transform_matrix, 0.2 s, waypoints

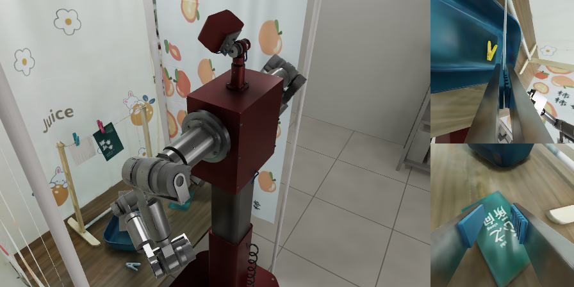R 339 -98 48, 16 71 -68, 97 -23 0, 36. L 369 174 138, 43 -51 -74, 48 -57 67, 1. Camera -437 756 1142, 46 -68 -58, -83 -56 0
right matrix: 0.157 0.974 0.165 0.339 0.662 -0.227 0.714 -0.098 0.733 -0.003 -0.680 0.048; gripper: 0.036
left matrix: 0.763 0.483 0.430 0.369 0.647 -0.567 -0.511 0.174 -0.003 0.668 -0.744 0.138; gripper: 0.001

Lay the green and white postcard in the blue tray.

right matrix: 0.155 0.973 0.173 0.340 0.668 -0.232 0.707 -0.098 0.727 0.006 -0.686 0.048
left matrix: 0.764 0.476 0.437 0.370 0.646 -0.564 -0.514 0.174 0.002 0.675 -0.738 0.128
